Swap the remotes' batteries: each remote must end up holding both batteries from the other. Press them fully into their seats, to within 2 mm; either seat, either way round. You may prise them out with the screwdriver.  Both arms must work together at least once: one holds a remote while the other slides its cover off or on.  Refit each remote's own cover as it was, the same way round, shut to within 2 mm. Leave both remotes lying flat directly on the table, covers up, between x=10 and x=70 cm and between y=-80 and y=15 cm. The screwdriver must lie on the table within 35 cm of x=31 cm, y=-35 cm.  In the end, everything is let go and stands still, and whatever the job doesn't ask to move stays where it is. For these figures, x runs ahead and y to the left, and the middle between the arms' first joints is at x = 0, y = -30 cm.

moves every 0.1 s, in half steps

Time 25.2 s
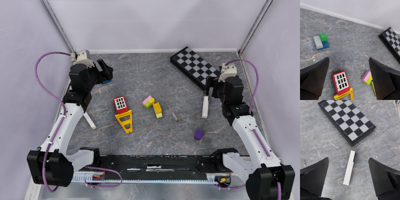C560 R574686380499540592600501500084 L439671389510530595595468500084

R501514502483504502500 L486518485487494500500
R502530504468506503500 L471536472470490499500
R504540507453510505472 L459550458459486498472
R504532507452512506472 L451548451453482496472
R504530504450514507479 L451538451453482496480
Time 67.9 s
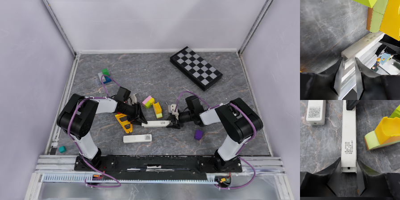C560 R514735347410543499499500600029 L486733346568573501573432505025

L488490499500500500513
L488490499500500500511
L492490497
L494490496
L496490496
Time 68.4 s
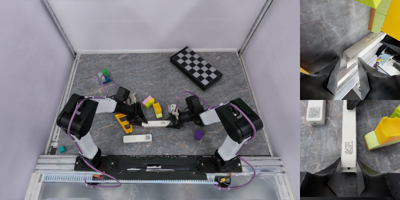C560 R514735347410543499499500600029 L485733347568573501573432506036

L487476491503504514500
L475460486504504530500
L467446483505506542500
L469432491508506547500
L480446496509508536500
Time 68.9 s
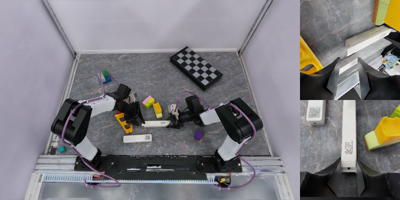C560 R514735347410543499499500600029 L481728344556583500583444505036

L483468493505504524500
L485488492525542514506
L492490497546580508506
L502484504569616504500
L508480512580634498500
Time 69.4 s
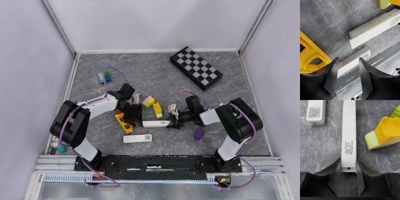C560 R514735347410543499499500600029 L477727342546589498584456468042

L507476519586644497500
L506474521588646497500
L507472523589648496500
L509472522589650494500
L507478519567610496500
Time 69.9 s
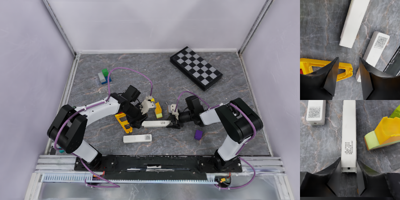C560 R514735347410543499499500600029 L478726345547588500526486404042

L504486513543572496500
L503492510523538497500
L505490506514520497500
L506490504508512498500
L505490502506506499500
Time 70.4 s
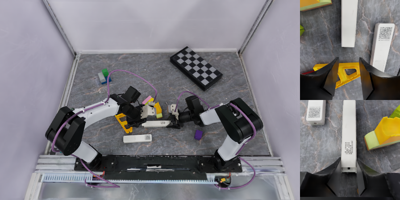C560 R514735347410543499499500600029 L478725347547588500504498400042

L505490502505504497500
L504490500
L504492500
L503496501
hold
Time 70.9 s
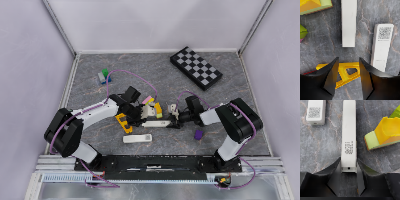C560 R514735347410543499499500600029 L478724347548587502502501400042

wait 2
L512512501
L519520502498500501500
L524526504
L521530503
L516524505
L512520505
